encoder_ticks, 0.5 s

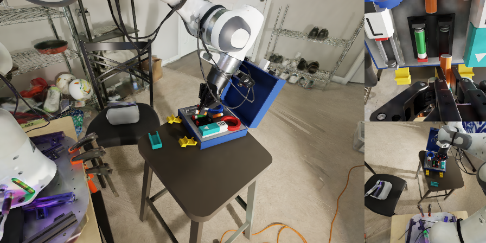R joints -38 42 38 -93 -21 104 -160, 578 -65 42, -36 8 -93, -22 -97 1, 14. Camera 223 -494 441, 41 65 -64, 86 -52 3
1613,2531,2483,986,1806,3235,232,14

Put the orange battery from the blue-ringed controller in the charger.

1598,2611,2522,1036,1723,3219,222,0
